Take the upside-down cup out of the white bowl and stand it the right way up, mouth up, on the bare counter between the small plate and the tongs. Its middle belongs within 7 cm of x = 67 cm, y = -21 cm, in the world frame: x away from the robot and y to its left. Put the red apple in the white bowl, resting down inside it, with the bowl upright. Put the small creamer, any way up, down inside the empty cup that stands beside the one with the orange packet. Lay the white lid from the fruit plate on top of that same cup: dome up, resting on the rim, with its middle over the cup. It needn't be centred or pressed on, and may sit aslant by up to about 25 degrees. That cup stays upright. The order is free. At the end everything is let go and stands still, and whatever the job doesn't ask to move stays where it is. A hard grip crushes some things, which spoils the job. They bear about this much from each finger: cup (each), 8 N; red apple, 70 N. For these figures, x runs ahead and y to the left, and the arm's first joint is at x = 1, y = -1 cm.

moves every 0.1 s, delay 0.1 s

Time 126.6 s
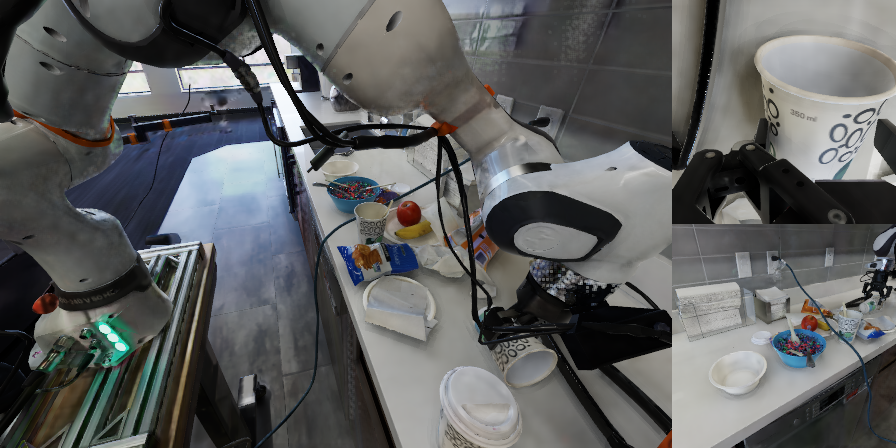C534 R570615326495599515402498479078e470493333

R513513492
R513514491
R514514490
R514515490
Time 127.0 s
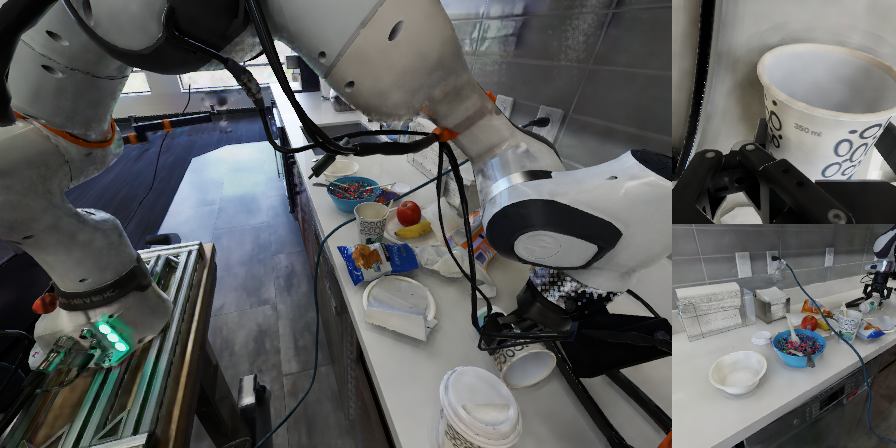C534 R570617324495599515402498480078e470494333

R513514492
R512514493
R511513494
R511513495
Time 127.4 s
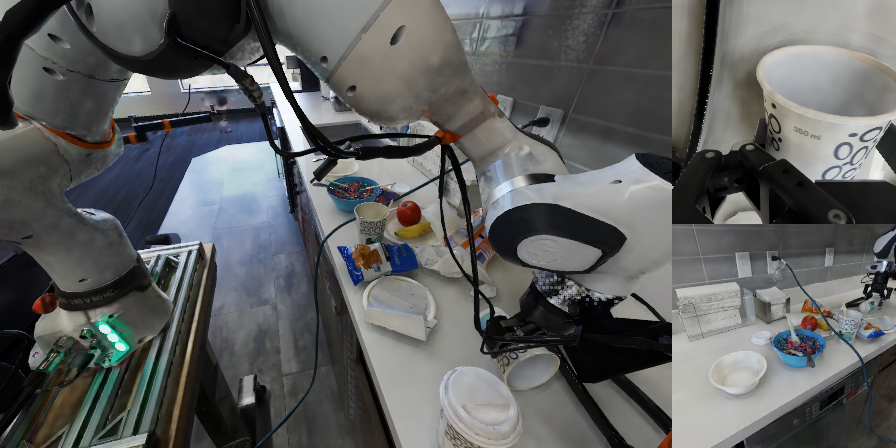C534 R571617323495599515402498480078e471495332

R510513495
R510512495
R509512496
R508510497
R505509499
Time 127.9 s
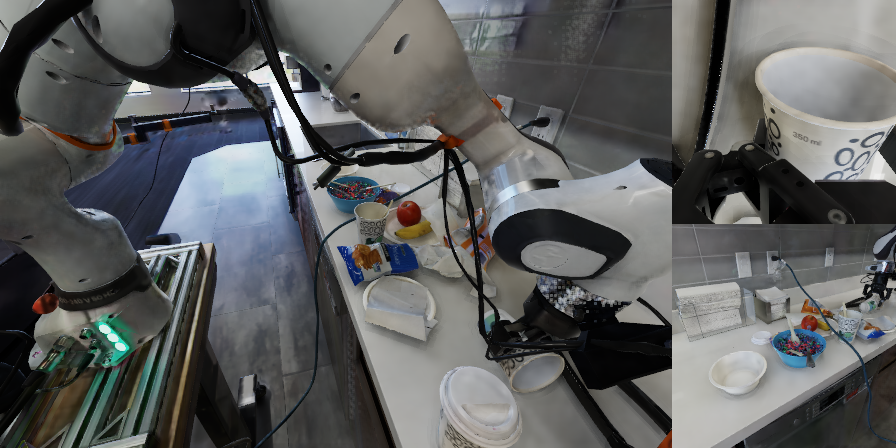C534 R573618322496599515402499480078e471497332

R503508501
R502506501
R501505501
R500504502
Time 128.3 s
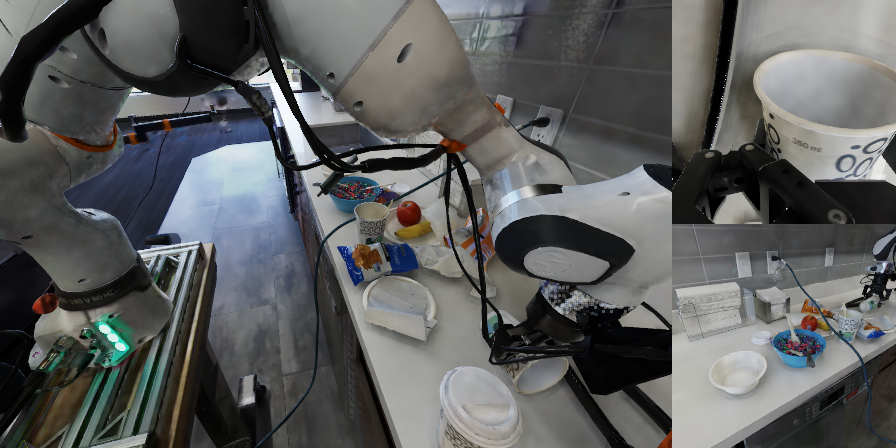C534 R574619322496599515402500479078e472498331

R500504502
R500503502
R500503502
R500502502
R500502502
R500501502
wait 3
R500487501
R500474501
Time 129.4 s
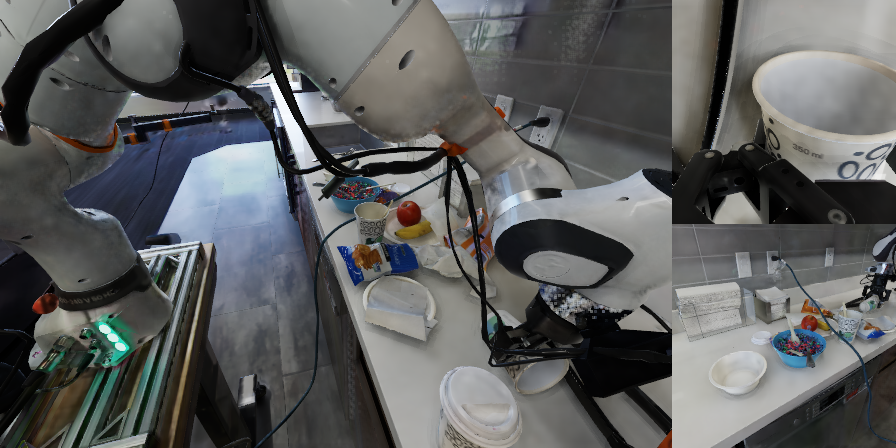C534 R574620322496599515402500479078e472499331

R499467501498500500500
R499461501495500499500
R496459500487500498500
R493459500480500497500
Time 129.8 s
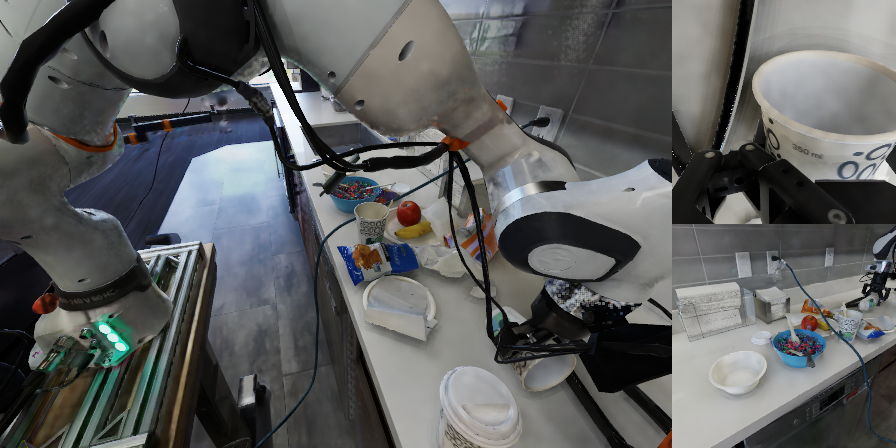C534 R576617322498599514402502479078e472498332

R490463500476501497500
R486466501476502497500
R485470499476503497500
R484471495477504496500
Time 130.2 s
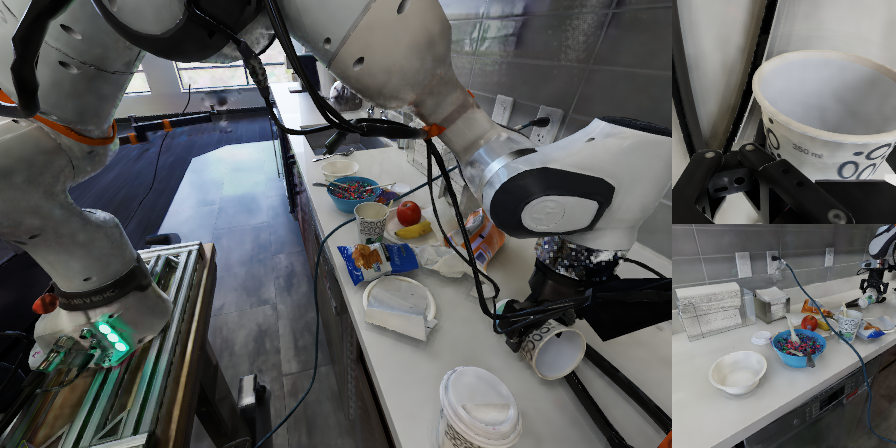C534 R578612323502600494403501476078e470493339

R485473491477504495500
R486474490477504495500
R486474490476504494500
R487475490476504494500
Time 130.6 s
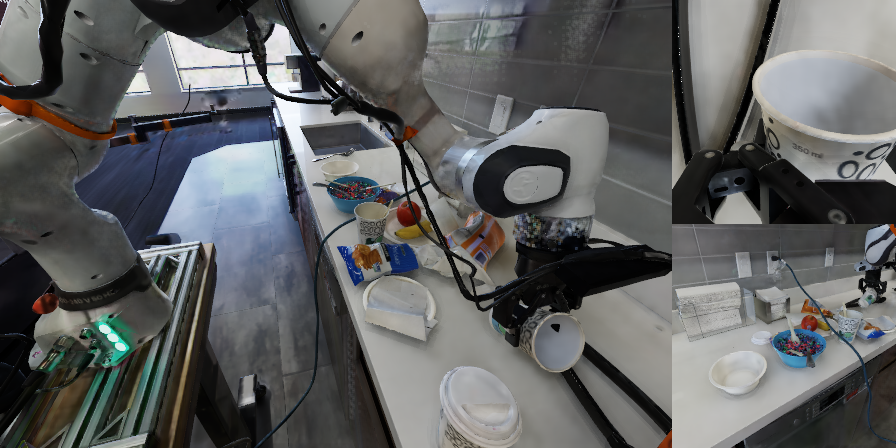C534 R577609322507596471403499476078e468491349

R488475490474504493500
R489477490474504492500
R492479488473504491500
R494482487472504491500
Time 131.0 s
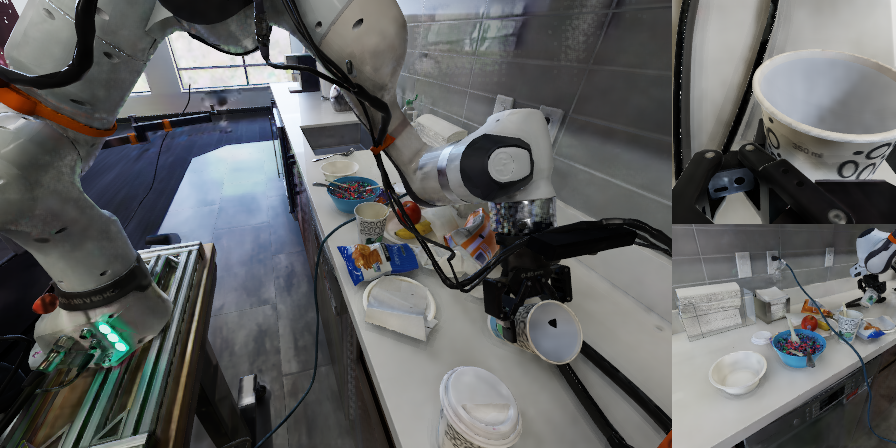C534 R576607321511585448403498476078e467491360

R495484486473504491500
R496483485473504491500
R495481484473504491500
R496478484473505491500
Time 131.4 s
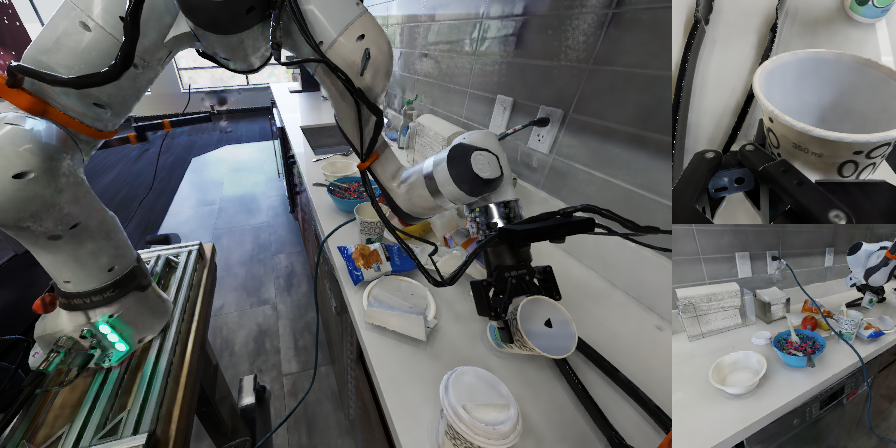C534 R575608320517569430403498475078e466496371

R498476485473505490500
R500474486473504490500
R502474487479504491500
R503474489486504492500
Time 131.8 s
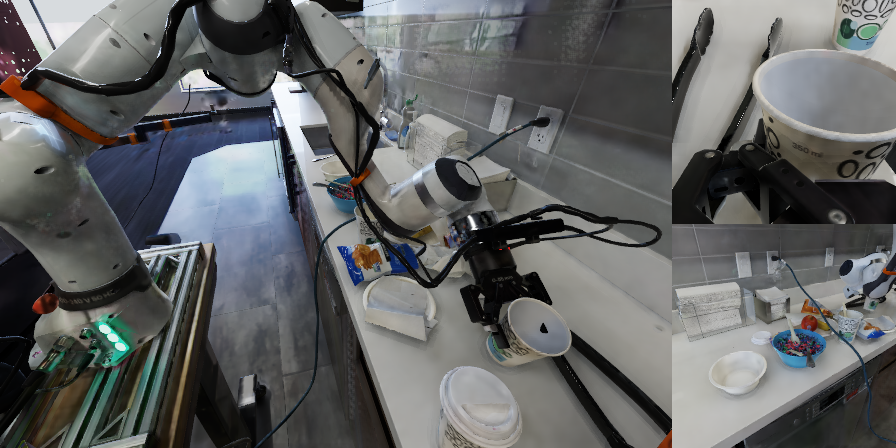C534 R573609318520551416403496475078e465504380

R503473490491504493500
R502473490494504494500
R501473490496504494500
R500473491496505494500
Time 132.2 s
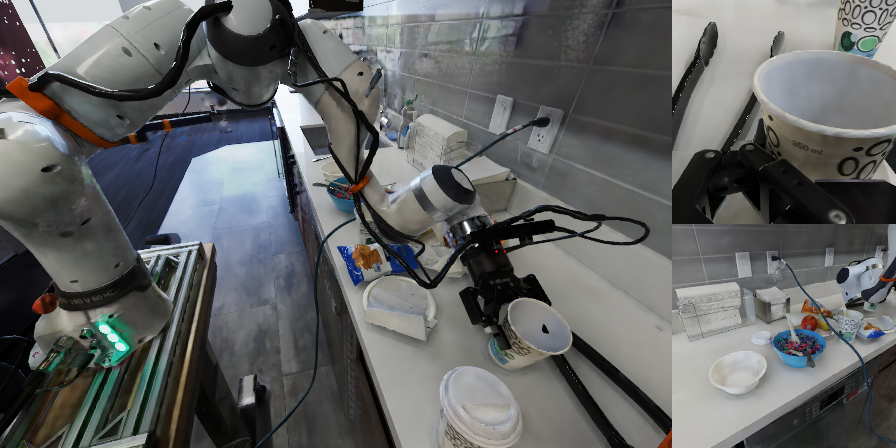C534 R574608318521544413403496475078e465508383

R499477493497504495500
R497484498498503497500
R496491501
R496496502
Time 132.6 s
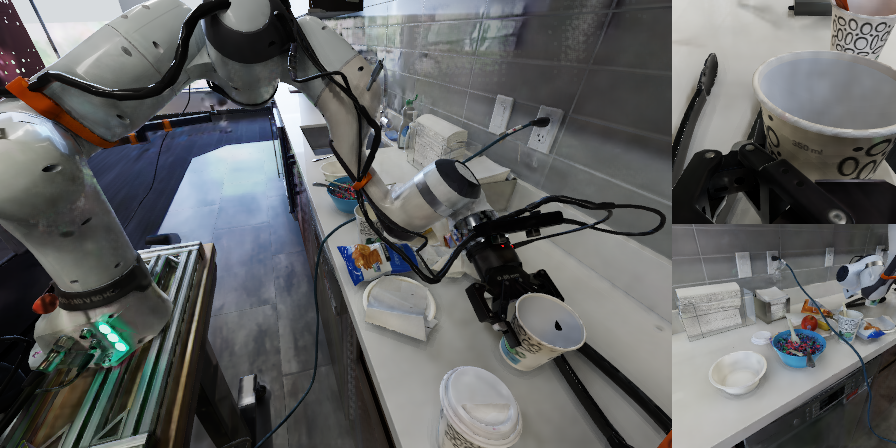C534 R575603315520540410402500478078e465508383

R496499501
R496501499
R496503499
R497503499
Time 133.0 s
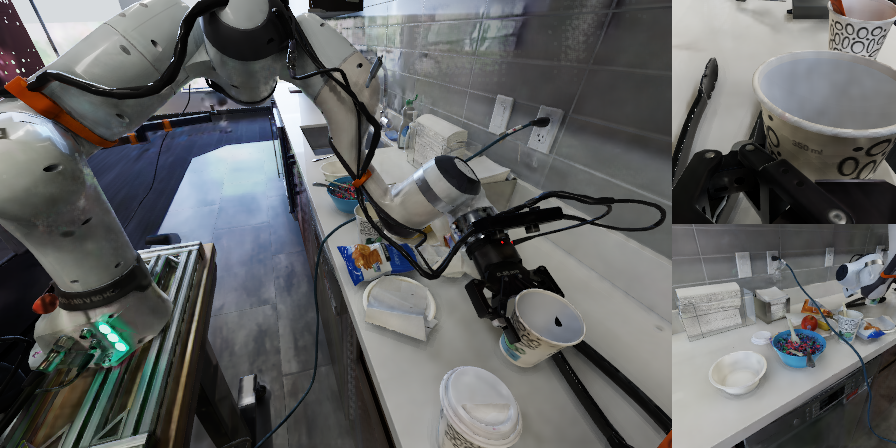C534 R575601316519539410402501479078e465507383

R498502500
R500502501
R500502502
R501502502
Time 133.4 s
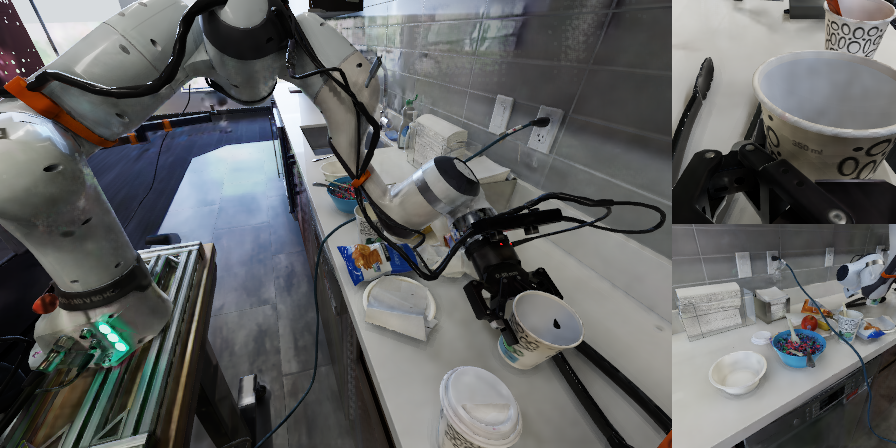C534 R574602315519539410402500479078e465507383

R501502502
hold
hold
hold
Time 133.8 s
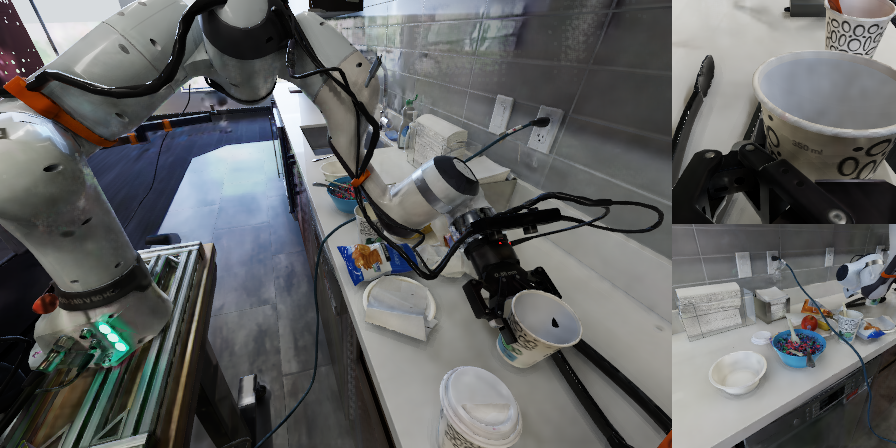C534 R574602316519540410402500479078e465506383

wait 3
R501508497
R501514495
R501516495
R502518494
R503518494
R504517495
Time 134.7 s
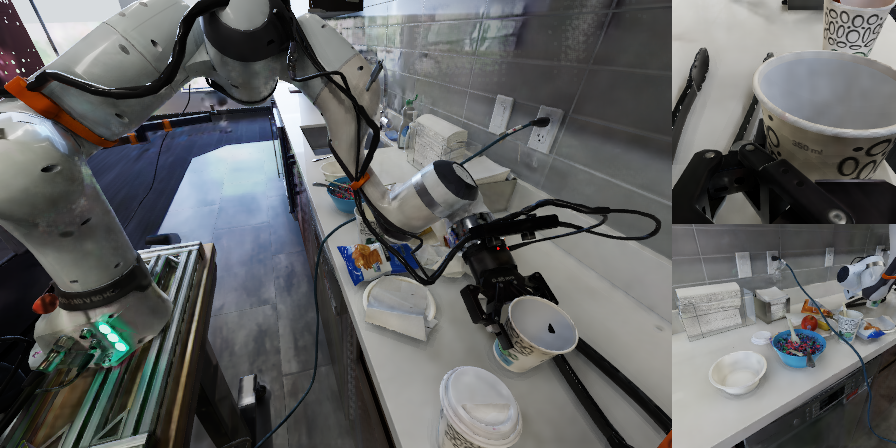C534 R573605315518541411402500480078e465507382

R505516495
R505516497
R506515497
R507515498
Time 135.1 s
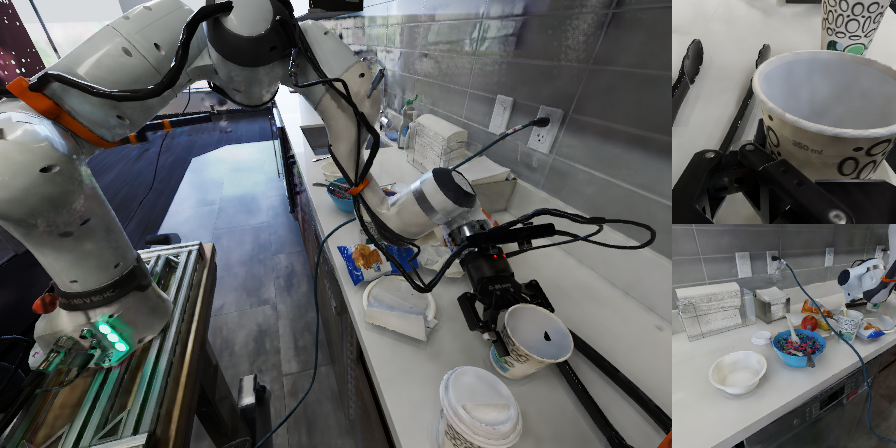C534 R572608314518541411402500480078e466508382

R508512498
R508512498
R508511498
R508511498
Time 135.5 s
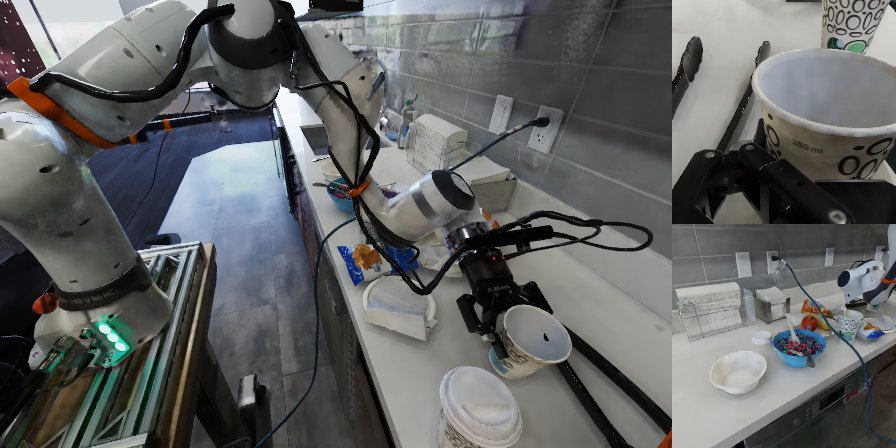C534 R572609314518541411402500480078e466509382

R508510498
R508508498
R507506498
R506504498
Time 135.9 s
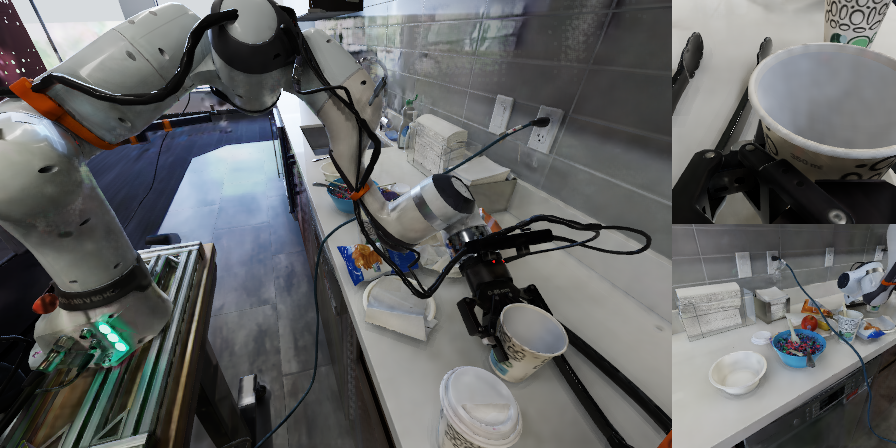C534 R573611314519541411402500479078e467511382

R504502499
hold
hold
R498498501
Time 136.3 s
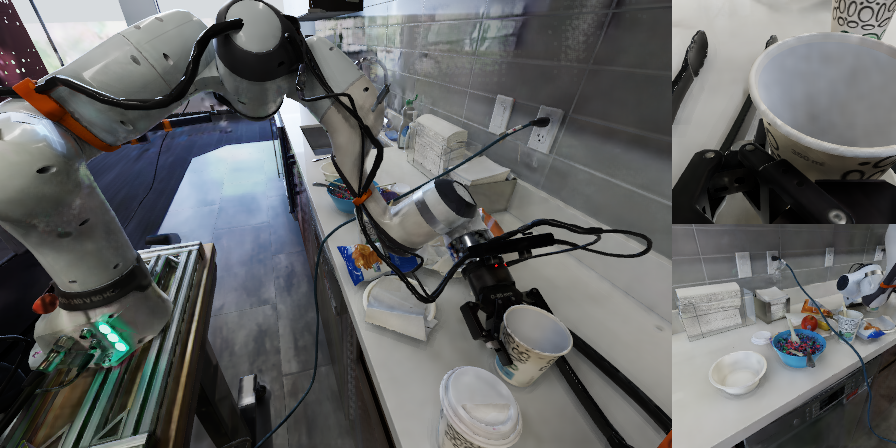C534 R574612314520540410402500478078e468513382

R498498500
R497498500
R497498500
R497498500
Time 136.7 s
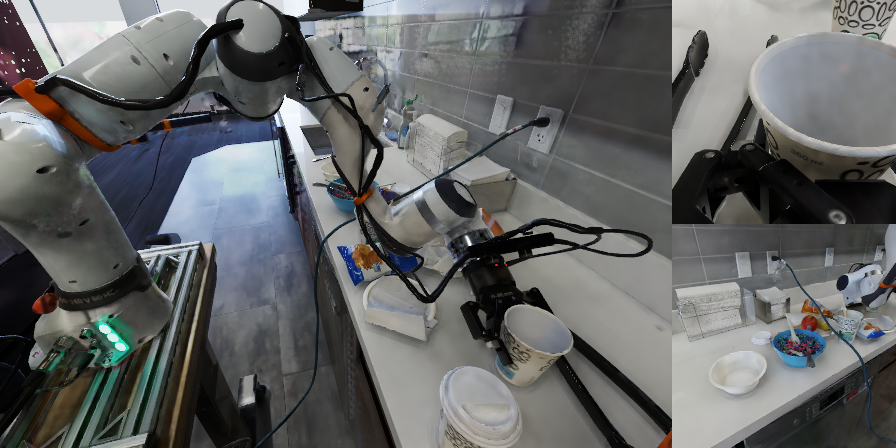C534 R574612314520540411402500479078e468513382

R498498500
R498498500
R498498500
R498498501500500501510
R498498501500500501510
